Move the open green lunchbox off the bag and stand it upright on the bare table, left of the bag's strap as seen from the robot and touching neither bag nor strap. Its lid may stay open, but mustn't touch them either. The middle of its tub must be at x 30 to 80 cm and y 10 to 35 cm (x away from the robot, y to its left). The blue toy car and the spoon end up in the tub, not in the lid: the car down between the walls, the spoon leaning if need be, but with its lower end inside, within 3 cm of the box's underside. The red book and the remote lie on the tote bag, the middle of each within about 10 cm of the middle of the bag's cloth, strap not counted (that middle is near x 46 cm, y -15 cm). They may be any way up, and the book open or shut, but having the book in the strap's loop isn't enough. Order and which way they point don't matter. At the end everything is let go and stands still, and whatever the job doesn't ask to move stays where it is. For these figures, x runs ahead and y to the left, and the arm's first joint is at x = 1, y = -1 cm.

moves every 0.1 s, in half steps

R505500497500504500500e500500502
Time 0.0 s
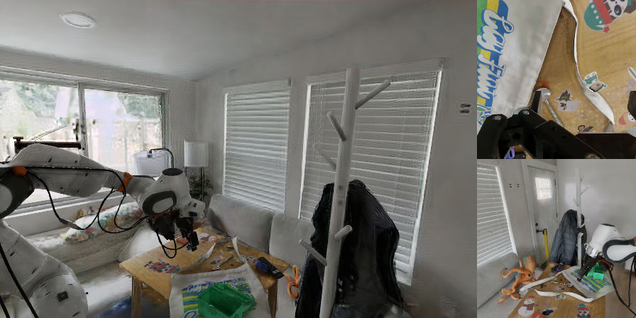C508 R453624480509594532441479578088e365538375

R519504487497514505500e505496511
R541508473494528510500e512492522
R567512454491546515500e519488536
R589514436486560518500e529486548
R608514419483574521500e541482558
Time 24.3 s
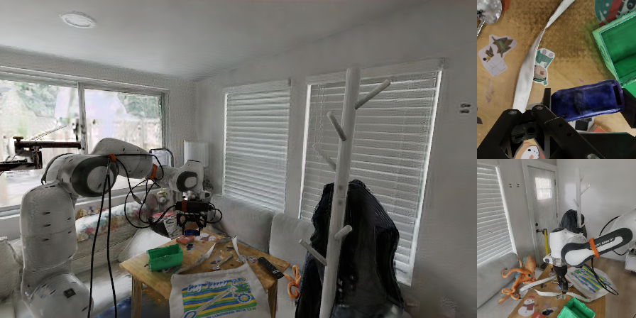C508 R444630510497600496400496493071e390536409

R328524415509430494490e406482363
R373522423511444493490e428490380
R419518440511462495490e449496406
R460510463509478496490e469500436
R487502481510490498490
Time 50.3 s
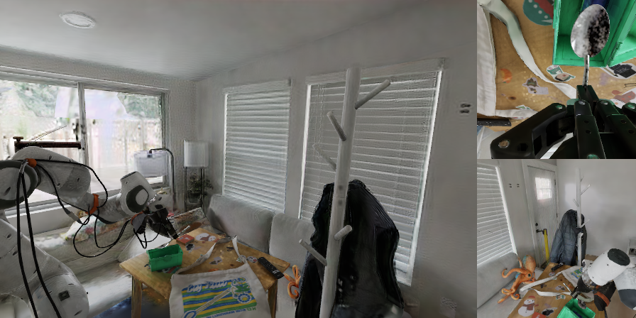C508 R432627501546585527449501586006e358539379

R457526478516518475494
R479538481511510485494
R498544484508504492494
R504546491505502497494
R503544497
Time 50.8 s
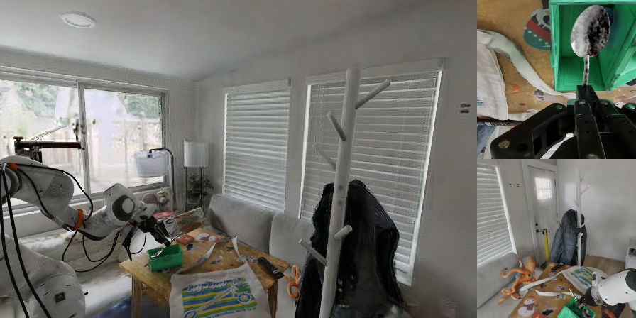C508 R426635497554580526455501589006e349543378

R500542502
R500538506
R500538508
R501536510
R499536511
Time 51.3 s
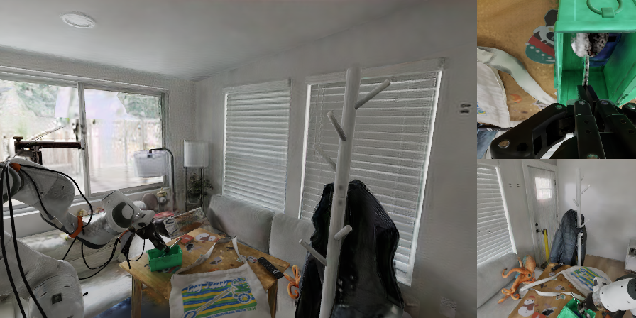C508 R426641496555579526455502590006e347543381

R499526511
R499518513
R499510513504496501518
R499508513504496501518
R501506512504496501517
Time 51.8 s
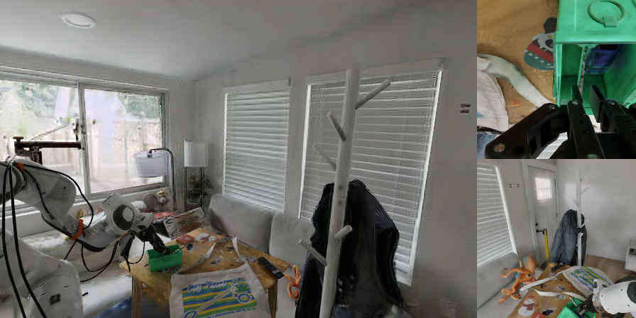C508 R426643496555579527455501589020e347543383

R501506510502496501507
R493494504
R483482498
R468458489
R458438480
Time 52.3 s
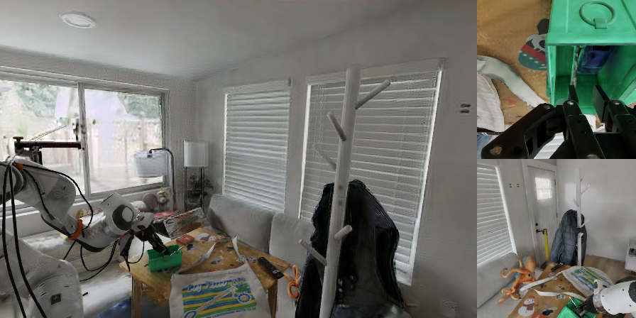C508 R424642497554579528454500589024e348543381

R464438478494500510500
R474444480488500519500
R486456485482498534500e569482462
R491466490476498543500e588470488
R489474497472496552500
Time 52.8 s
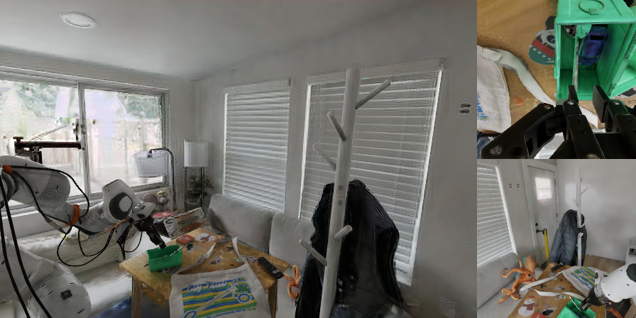C508 R422633493545587523456499590024e353542372

R484482502469496555500
R481484507469494557528
R478484510469494557528
R478484512470494559540
R476482512472494559540
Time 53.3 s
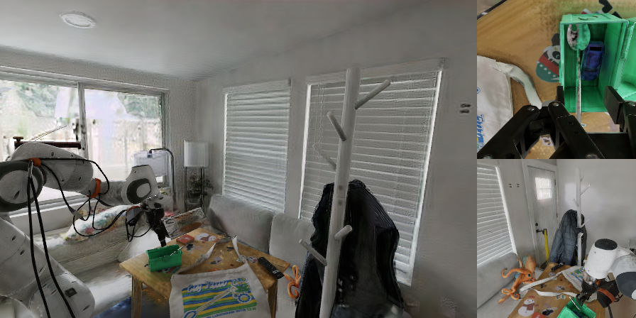C508 R422629492516598507457500590052e366537378

R479486514478492545540
R479490514487492530532
R476496512493492520522
R472496505493492514513
R473494501495494514500
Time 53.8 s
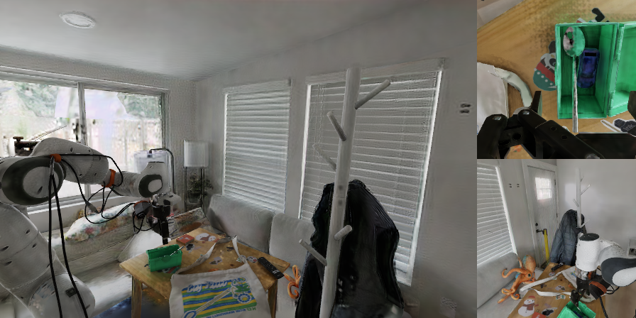C508 R422629493505600501456501590088e372535384

R475492500497494511500
R484492500498496509500
R492496500500496506500
hold
hold
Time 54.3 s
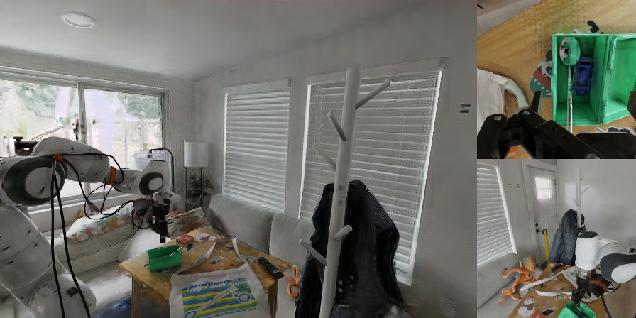C508 R419627493500600500454500589088e372535384

hold
hold
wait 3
R502498510e504498509
R509498537500492500500e519496532
R517498576500482500500e541492566
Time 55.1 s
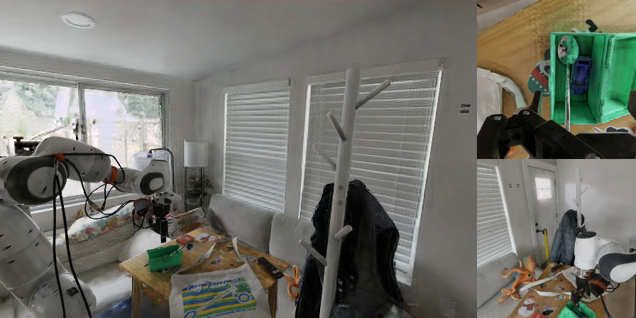C508 R419627495499600501452499588088e374535387

R530506620500470502500e565494609
R545520660500462502500e585502650
R558542690500456500500e598516684
R566566706500454498500e603536703
R567586710497454497500e597558711
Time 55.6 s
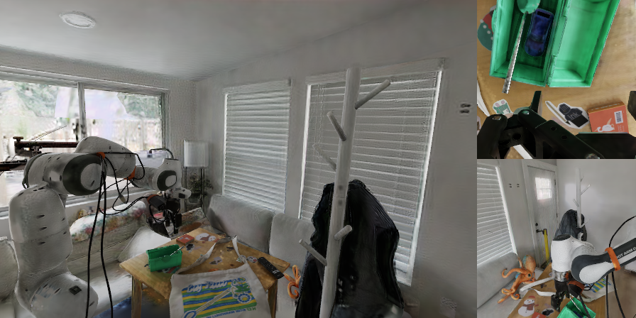C508 R424630521497600501432497573088e386536409

R563598701497454495500e586576701
R556600680498458492500e570584678
R548588649500466492500e551580644
R538562608502476491500e534562601
R527530567502486493500e517540558
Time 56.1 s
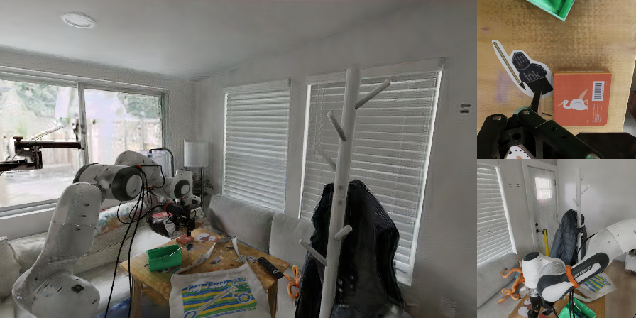C508 R431648547497600498418498557088e397548436

R520506538502492493500
R516492521502496493500
R513490509502496493500
R512492505500498494500
R511496501500498494500
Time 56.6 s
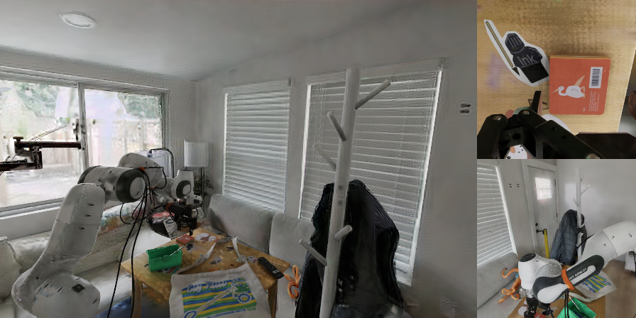C508 R432648551498600500417499555088e398550439

R508498500
R504500501
hold
hold
hold
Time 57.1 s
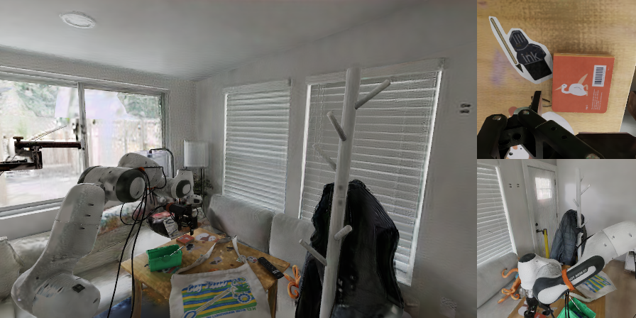C508 R433648551500600499416500554088e398550439

hold
R500516502
R499532504502506500500
R499546504502506500500
R497556503500506500500
R498554500
R498548499
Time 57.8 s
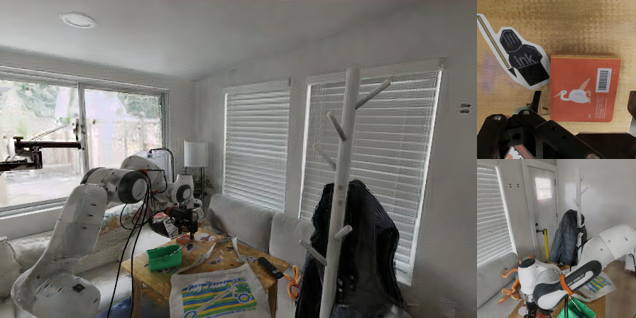C508 R433655552500600499417500556088e399552441

R498532499
R497518497
R497508497502504500460
R499504494502504500460
R499504494500504500460
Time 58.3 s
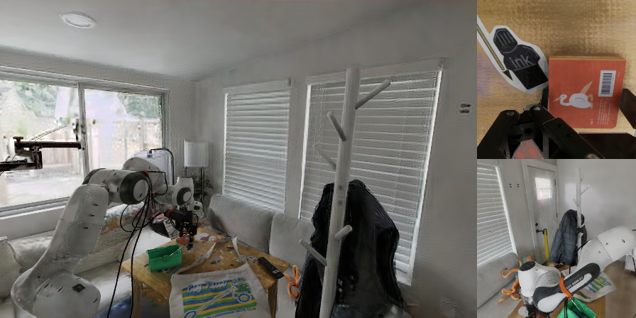C508 R433657553500600500417500556072e399553443

R498506492500504500460
R496504493500502500460
R496504493500502500460
R496482493500502500460
R496458493
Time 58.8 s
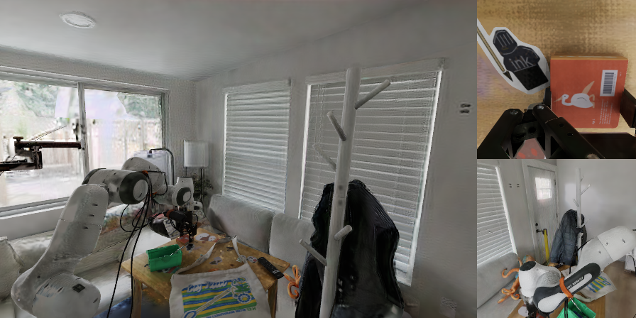C508 R433657552500600500418500557069e399552442

R496414493
R498374492
R498340490
R496324493
R497370495
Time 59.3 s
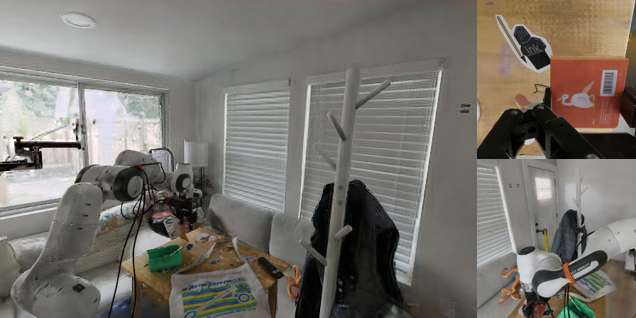C508 R433637552501600501418500558069e397548437

R495420497
R496468499
R494490501495498505490
R494494501495498505490
R495492503
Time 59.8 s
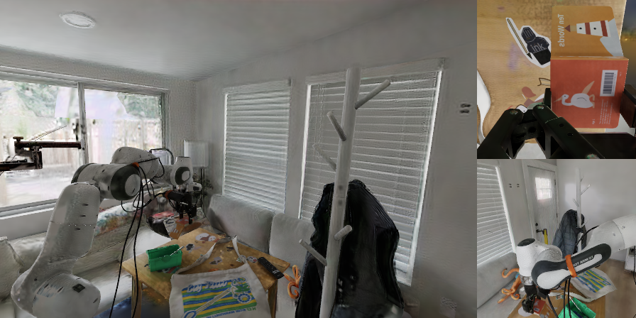C508 R433631550501600500418501558069e396547435

R498492507
R498492509
R496496509
R497498505
hold
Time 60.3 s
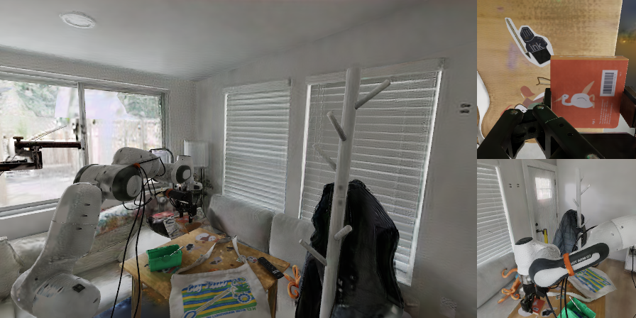C508 R433630552500600499418500558069e397548437

hold
hold
hold
hold
hold
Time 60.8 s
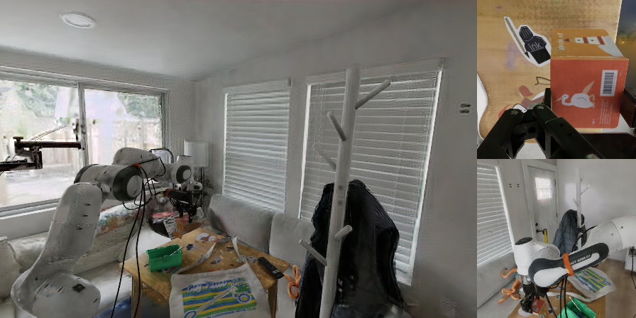C508 R433630552499600499418500557069e397548437

hold
hold
hold
hold
hold
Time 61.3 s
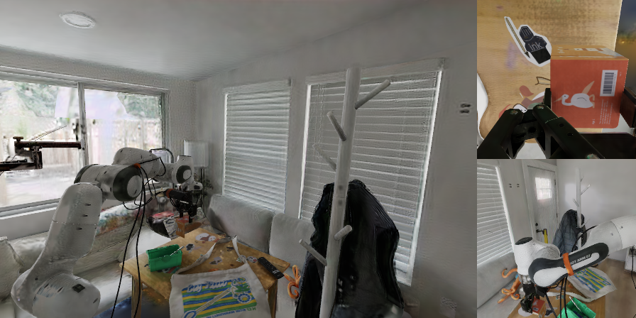C508 R433630552499600500418500557069e397548437

hold
hold
hold
R507488480501494498490
R515476461501488498490
R527460433500480498490
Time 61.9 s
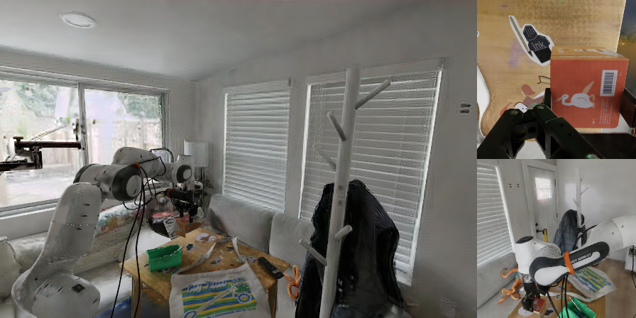C508 R434629551499600500417500555069e397548436

R531448412500476500490
R533446401500474500490
R530452398500472500490
R527458396500472500490
R517474419500480500490
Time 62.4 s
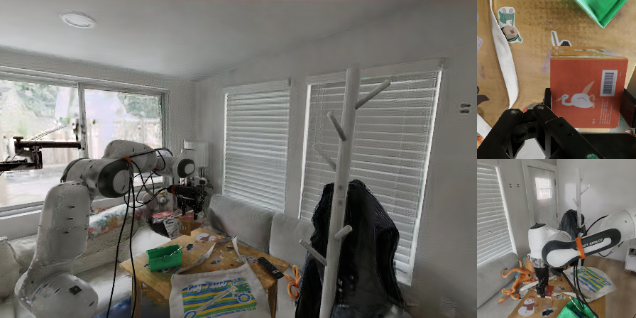C508 R442619535500600499408500539069e395541424

R519482419502480500490
R524490414502478500490
R530492406502476500490
R535494400502476500490
R536496398504474499490
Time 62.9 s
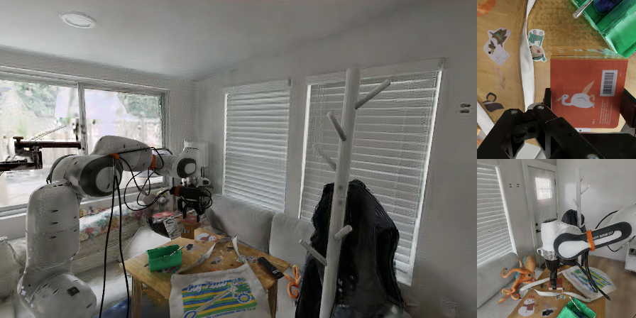C508 R447616520499600498403500525069e392537414

R535498400504474499490
R533500403504474499490
R534502405506474499490
R534502407506476499490
R535506409505476497490
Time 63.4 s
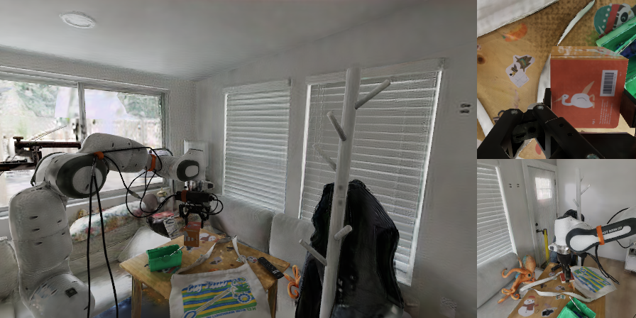C508 R454616502498600497400498508069e388535403

R537510410507474496490
R538520414507474496490
R539528416507472496490
R538542420507472494490
R536552423505472495490
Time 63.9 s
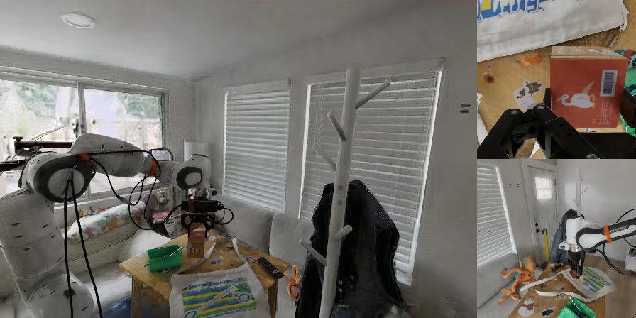C508 R460621486497600498400497491069e386534395

R535556427504474493490
R535564433504474493490
R532570440504474493490
R531562434504478493490
R531552426504486491490
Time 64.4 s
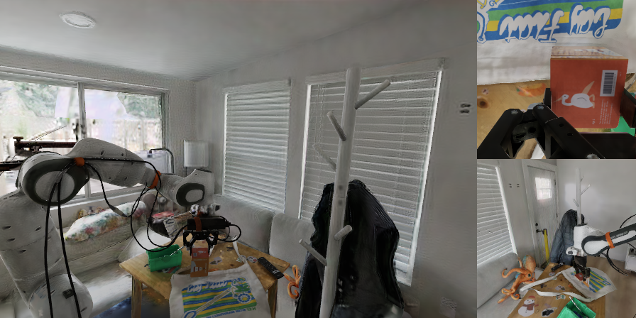C508 R465633473496600498403496477069e385534391

R532538416504492491490
R533526409504496491490
R530520408504496491490
R531522412504498491490
R528528417504498491490
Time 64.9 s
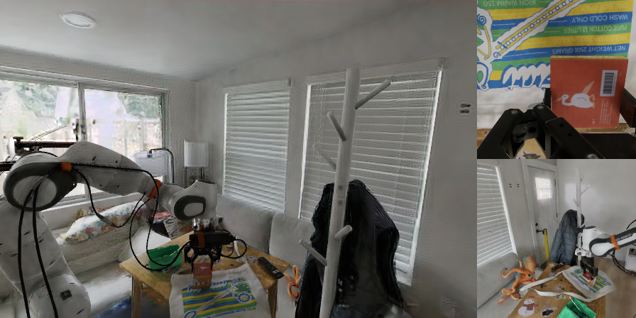C508 R469640457496600498403496475069e383534386

R527536425504498493490
R525540434504498493490
R523544445504498493490
R522548455502498491490
R518548466502498491490
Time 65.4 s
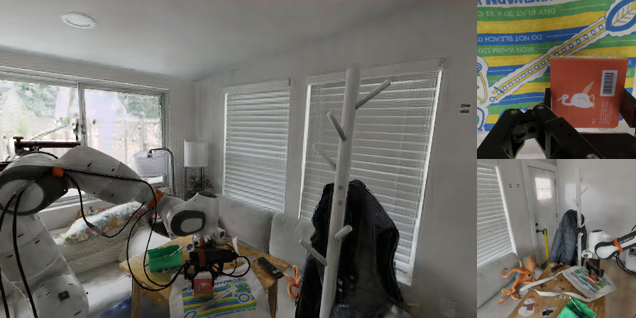C508 R472648445496600499403496475069e382535384

R518548475502498491490
R518544481502498491490
R521542486500498492490
R522530490500498494490
R521520495500498494490
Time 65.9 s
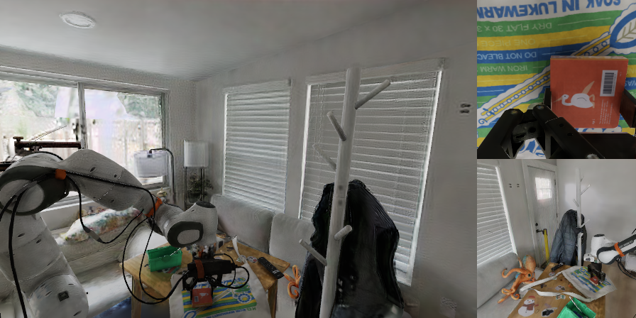C508 R471655443497600500403497475069e383535384

R522510497500498494520
R522506498500498494520
R520506499500498494520
R520506499500500494512
R516488498
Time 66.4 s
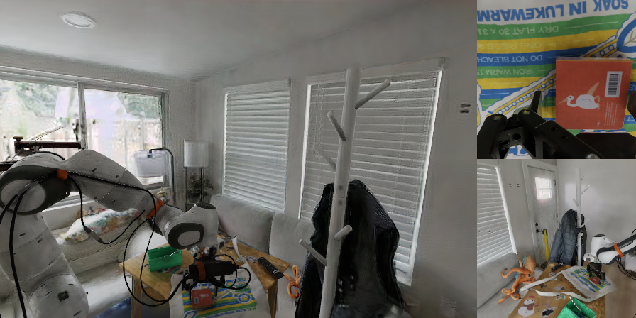C508 R473655442498600500403499474089e384535384

R510468499
R505434503500500498477
R503402503500500498477
R496412501500500500480
R490434502500500500491
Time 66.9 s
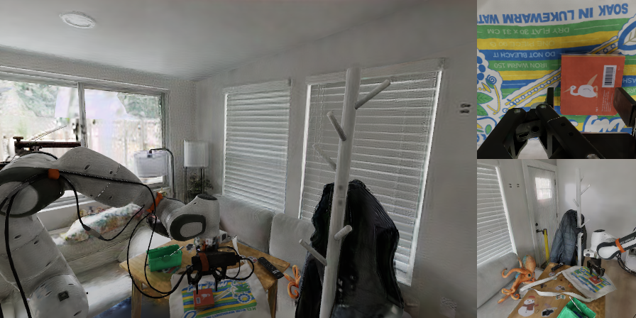C508 R476647442501600501404501473065e382535382

R486462501
R484480500
R485486500
R486488501
R488486501
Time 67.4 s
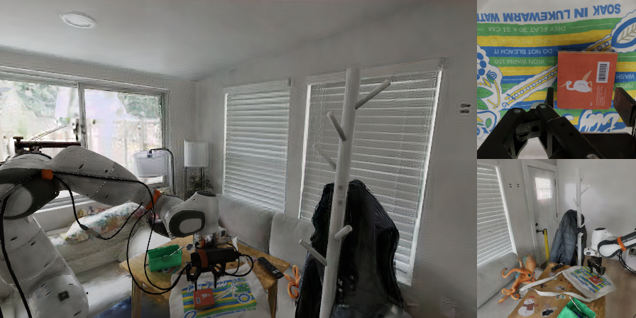C508 R475645442500600500404500473065e380535381

R492488502
R496490501
R500496500
hold
hold
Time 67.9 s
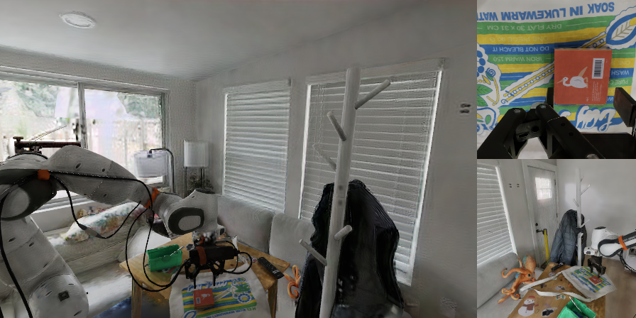C508 R474643442500600500404500474065e380535380

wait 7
R506500500e506498507
R520494505498500499500e513496517
R545484513e525494535
R572472525495498497500e543494555
R596464538493498496500e561494577
R616462551491496496500e578496598
R632464566489492499500e595504614
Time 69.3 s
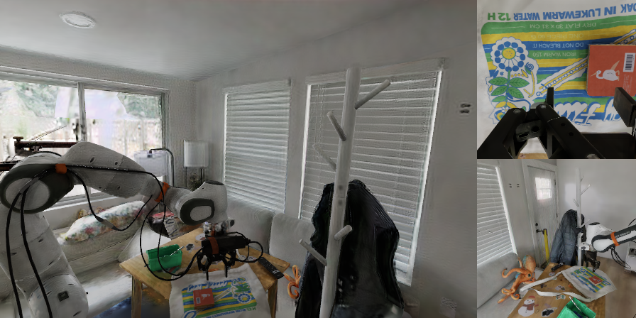C508 R487636447505600497404504474065e386535388

R642470580490490501500e610514627
R648482597492486502500e624526634
R651496608495484503500e635542633
R648510619498484507500e642558629
R642522623500482508500e644574622
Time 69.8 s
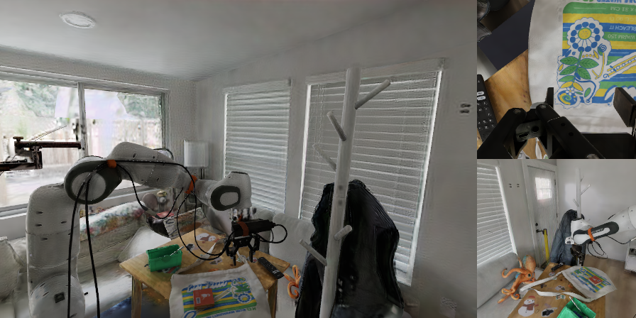C508 R511632463508599492406505468065e404539408

R635534627502480510500e644588614
R626544623504480509500e639600601
R614552618507482511500e632608588
R602558608509482512500e622612574
R589558597511482512500e610612561
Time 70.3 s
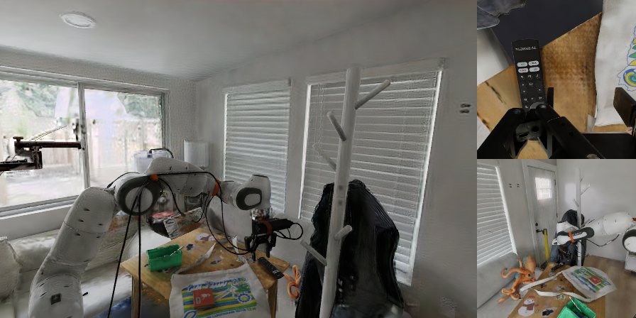C508 R529639483505600493409502459065e424553424

R575554584513484511500e597606548
R563548571513486511500e581596535
R549538556513488509500e566580525
R535524541512492507500e548562517
R524512529510494506500e533540508
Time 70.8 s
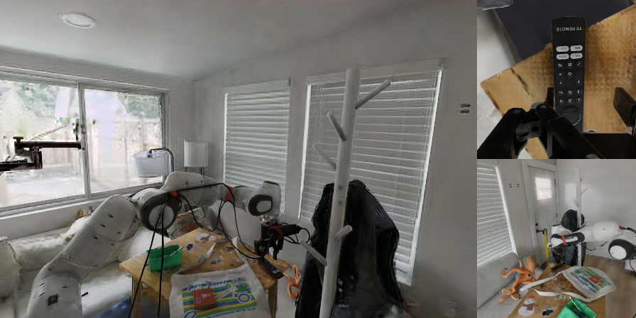C508 R538647492502600496411500454065e435566430

R513504519510494506500
R508500515507494504500
R505500511507494504500
R502502510507494504500
R502504508507496504500
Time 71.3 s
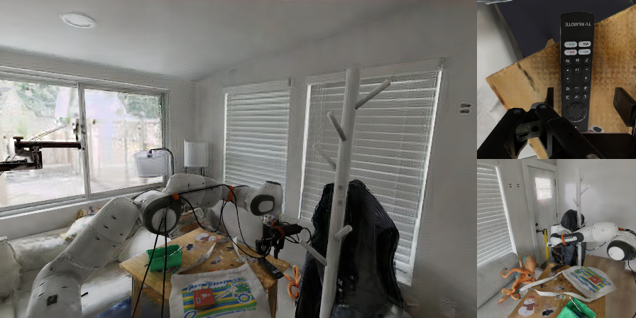C508 R539647493501600498412500453065e437568430

R503504505
R501504504
hold
hold
hold
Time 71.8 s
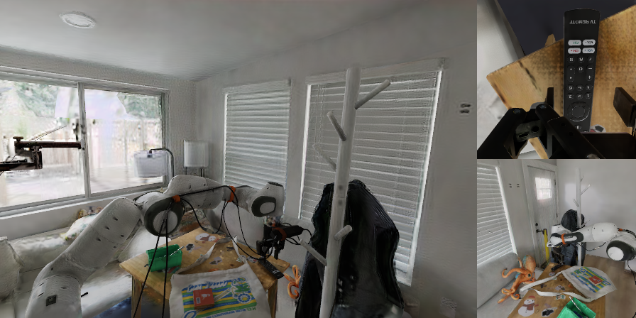C508 R539648494500600500412500452065e438569430

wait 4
R503514497
R505528497
R507540496
R510548498
R510546498
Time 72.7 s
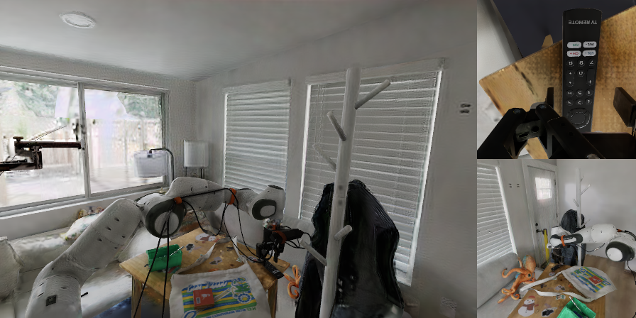C508 R539652494498600499412498452065e439570431

R510542499
R510530499
R508518498
R506510499501502496460
R506506499501502496460
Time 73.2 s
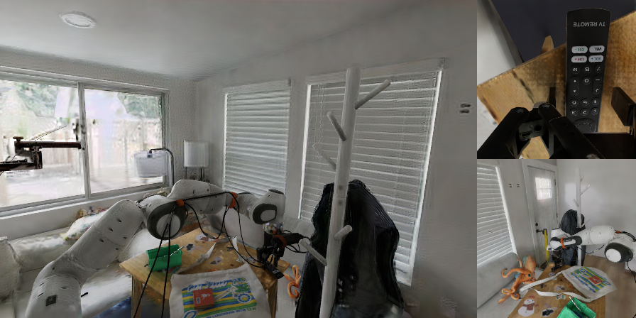C508 R539656494498600499412498452056e440572431

R506506499501502496460
R506506499501502496460
R503504497501502496460
R501504496501502498462
R499504494500502498462
